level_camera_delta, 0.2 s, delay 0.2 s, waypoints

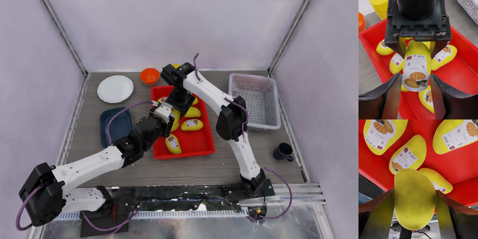R -15 778 514, -3 99 10, 88 8 -48, 54. L -50 708 440, 43 28 86, 87 11 -47, 41. Camera 923, 0 85 52, 100 0 0

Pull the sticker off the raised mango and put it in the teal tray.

R500500500500500501460 L502491502503500497459
